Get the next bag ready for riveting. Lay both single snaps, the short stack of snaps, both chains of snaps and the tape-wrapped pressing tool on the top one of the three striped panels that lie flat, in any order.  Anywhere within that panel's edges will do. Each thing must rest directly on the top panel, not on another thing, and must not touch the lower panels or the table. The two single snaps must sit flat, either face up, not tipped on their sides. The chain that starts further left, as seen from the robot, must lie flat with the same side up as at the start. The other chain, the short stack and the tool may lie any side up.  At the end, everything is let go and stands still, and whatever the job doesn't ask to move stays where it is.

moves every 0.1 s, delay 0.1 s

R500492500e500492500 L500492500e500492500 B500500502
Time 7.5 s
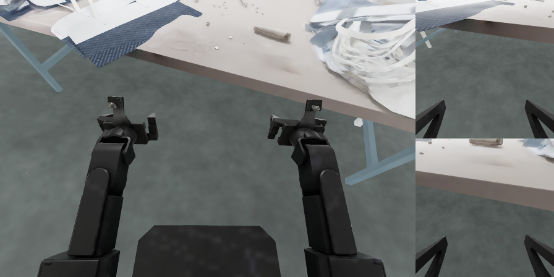C560 R562610339501538592600501499099e571605219 L448609339502536593600499498100e436605218

R501486499e500485499 L496487499e498485499
R501479499e500479499 L496480499e498478499
R501474500e500473500 L498475499e499473499
R501469500e501469500 L498471499e499469499
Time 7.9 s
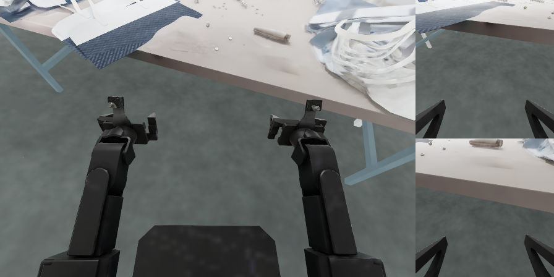C559 R569615337502538592600501498099e577611216 L455614338503536593600499497100e441611218

R501466499e501465499 L497467499e499465499
R501462500e500462499 L498463500e499462499
R500458501e500458499 L498460500e500458499
R500457501e500454499 L498459501e500454499
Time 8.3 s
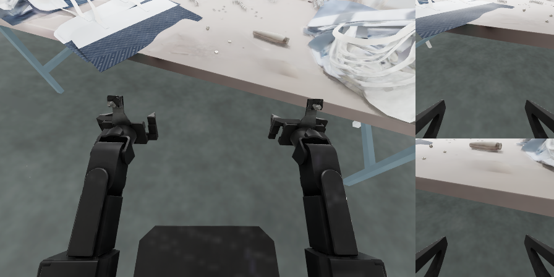C559 R564611338502540592600501498099e572608218 L450610338502537593600499498100e437607219

R500456502e499450499 L499458501e501450499
R500456502e499446499 L499458502e501446498
R501456503e499442498 L499458502e501442497
R501456503e499438497 L498459501e501438496
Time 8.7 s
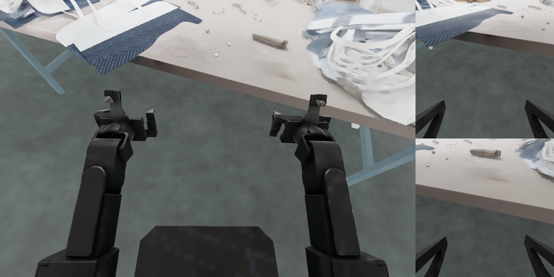C559 R563606336502540592600502497099e572608217 L450605337503537593600499498100e436607218

R501456502e499434495 L498459501e501434494
R501464502e499436494 L497466501e501436493
R501471502e498440493 L497472501e502440492
R502470501e498436492 L497471500e503436491
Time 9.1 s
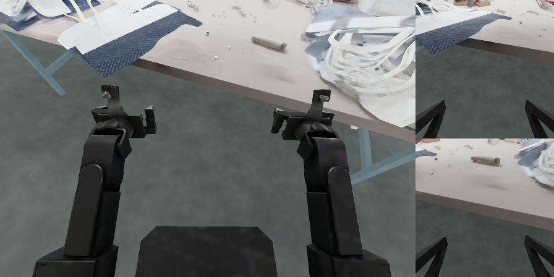C560 R566604338502538592600502497099e575608219 L453603339503536593600499498100e439608221

R502472501e498439492 L497474499e503439491
R502468501e498435492 L497470500e503435491
R502471501e498438492 L497474500e503438491
R502467501e498434492 L497469500e503434491
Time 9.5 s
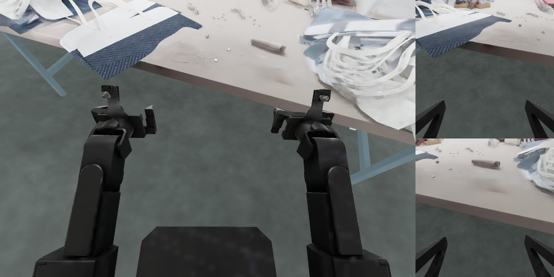C559 R565604337501539592600502498099e575608219 L452603337502537593600499498100e439608219

R502471501e498437492 L497472500e503437491
R502473502e498440492 L497475500e503440491
R501474501e497440492 L497476500e503440491
R502476501e498443492 L496479500e503443491
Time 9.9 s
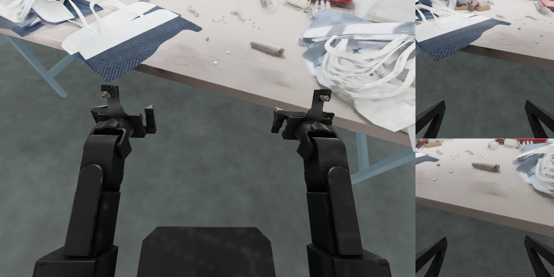C560 R565600341501538593600502498099e575604222 L452599340502535594600499499100e439604222

R502479501e498446493 L496482499e503446491
R502483500e498449492 L497485499e503449491
R502484499e498452493 L497485499e503452492
R502484499e498455493 L497486498e503455492
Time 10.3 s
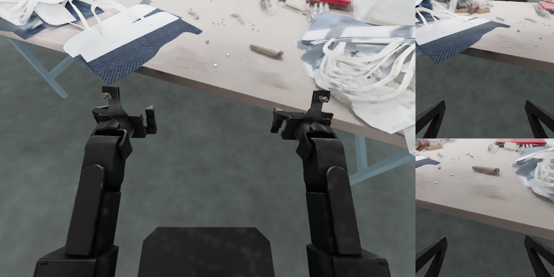C559 R563604342502537593600502498099e572607223 L450603343503535594600499497100e435607224

R502485498e498458493 L497487497e502458492
R502486498e498461493 L497487497e502461493
R501486498e498464494 L498486498e503464494
R500485499e498467496 L499484499e503467496
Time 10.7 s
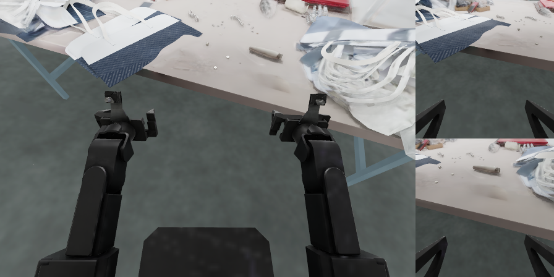C559 R564605337501538593600501498099e573605218 L451605338502536593600499498100e437605218

R500484500e498470497 L500483500e502470497
R500483500e498473498 L500484500e501473498
R500484499e498476498 L500484500e501476498
R500484499e498479498 L500484499e501479498
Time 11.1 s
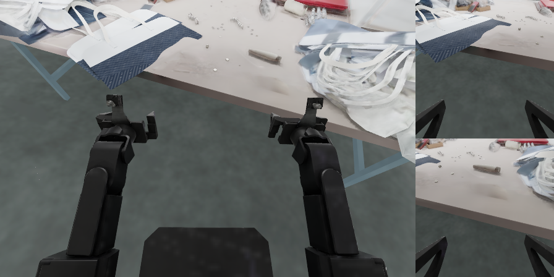C560 R564612336500538592600501499099e573609216 L450612336502537593600499498100e437608216

R500484500e499482499 L500484500e501482499
R501486501e499485500 L500486500e500485500
R500489501e499488500 L500489501e500488500
R501492501 L500492501
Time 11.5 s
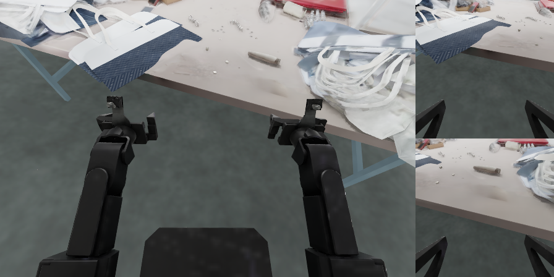C559 R565611336501538592600501499099e574608216 L451611336502537593600499498100e438608216

R500495501 L500494501
R500497501 L500496501
R500498501 L500497501
R500498501 L500498501
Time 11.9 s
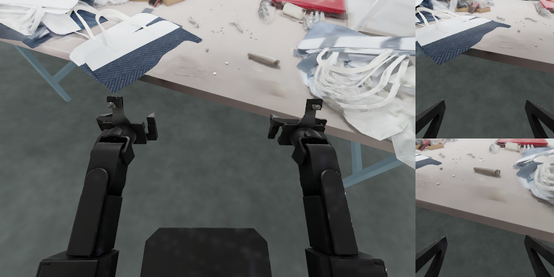C559 R565612336501538592600501499099e574609216 L451612336502537593600499498100e438608216

R500498501 L500498501
L501498501
L500498501
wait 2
B505501501
B510502502
B514504502
B518505502
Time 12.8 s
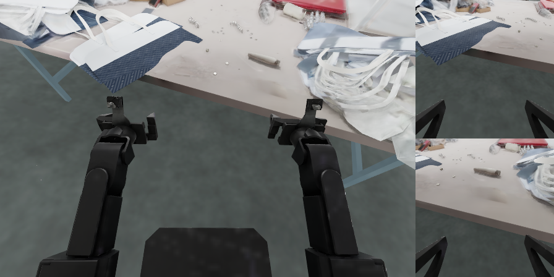C559 R565612337501538592600501499099e574609217 L451612337502537593600499498100e438608217

B520506502
B520506503
B520506503
B520506503
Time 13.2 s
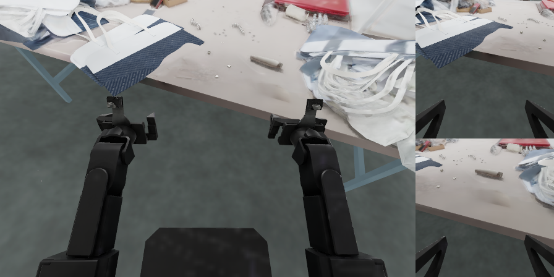C560 R563611336500538592600501499099e573607216 L449611336502537593600499498100e437607216

B520506503
B520506502
B520506503
B520507503
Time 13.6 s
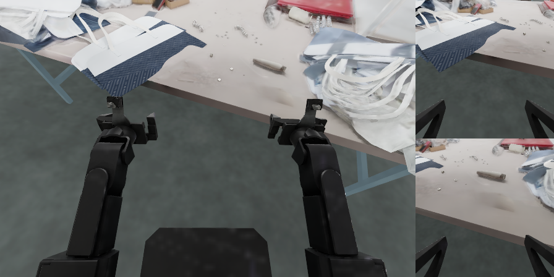C560 R559610338500538592600501499099e568606218 L445610339502537593600499498100e432606218

B519507503
B519507502
B519506502
B520506503
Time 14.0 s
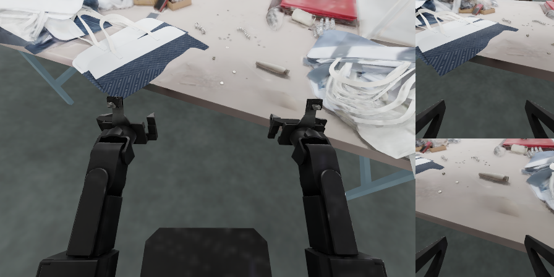C559 R566610337500538592600501499099e575607217 L452610337502537593600499498100e439606217

B520506503
B520506503
B520506503
B520506502
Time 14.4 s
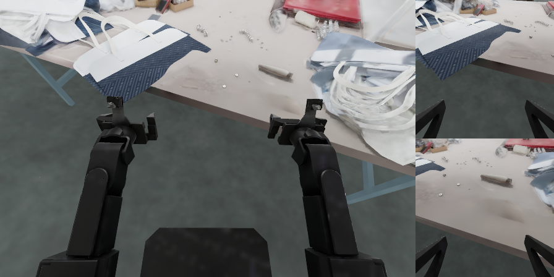C560 R561611337500538592600501499099e571608216 L448611337502537593600499498100e435608216

B520506502
B520506503
B520507503
B520507503
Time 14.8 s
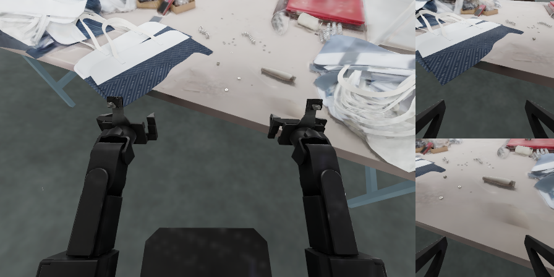C559 R560613340500538592600501499099e569609220 L446613340502537593600499498100e433609219

B520507503
B520506502
B520506502
B520506503
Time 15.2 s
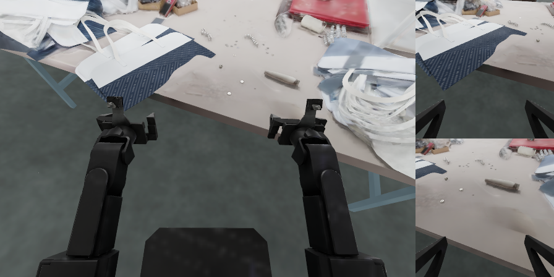C559 R563612342500538592600501499099e572608221 L449612342502537593600499498100e436608221

B519506503
B519506503
B519506503
B520506502
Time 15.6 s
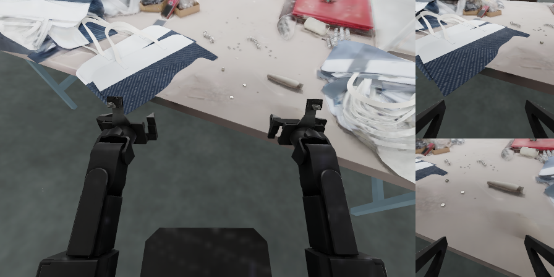C559 R563611339501538592600501499099e572608218 L449611339502537593600499498100e436607219

B520506502
B520506503
B520507503
B520507503
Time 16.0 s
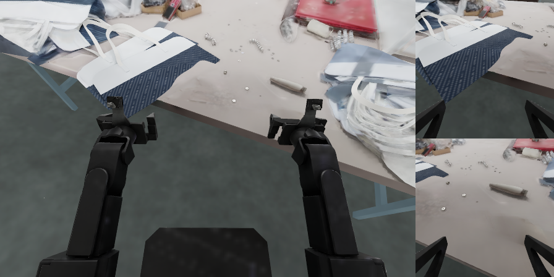C560 R563608333501538592600501499099e572605213 L449608333502537593600499498100e436605213

B520507503
B520506503
B520506502
B520506502
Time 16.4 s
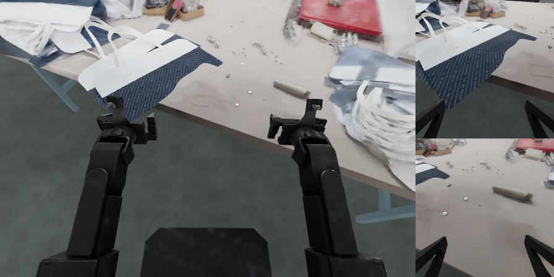C559 R565610337500538592600501499099e575607217 L451610336502537593600499498100e438607216

B520506503
B520506503
B520506503
B520506503
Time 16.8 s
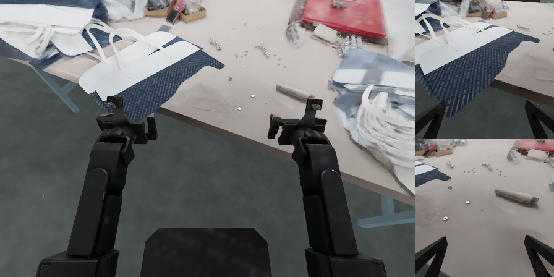C560 R562610337499538592600501501099e573607217 L448610335501537593600499500100e437607215

B520506502
B519506502
B519506503
B519507503
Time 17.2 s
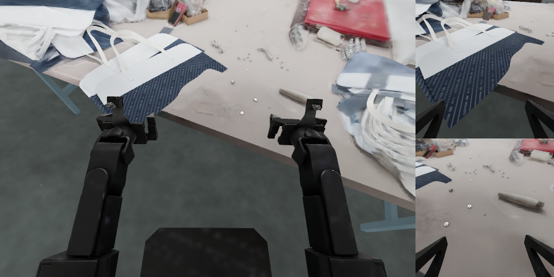C560 R565612338500538592600501499099e574609218 L451612338502537593600499498100e438608218

B520507503
B520507502
B520506502
B520506503
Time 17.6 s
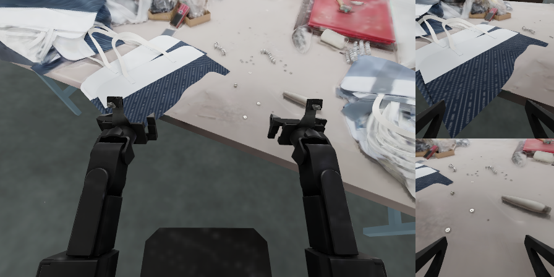C560 R562611338499538592600501500099e573608218 L448611336501537593600499499100e437607216

B520506503
B520506503
B520506503
B520506503
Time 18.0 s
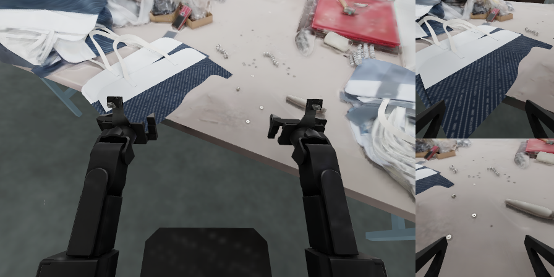C560 R563610336501538592600501499099e572607216 L449610337502537593600499498100e436606216

B520506502
B520506502
B520506503
B520506503
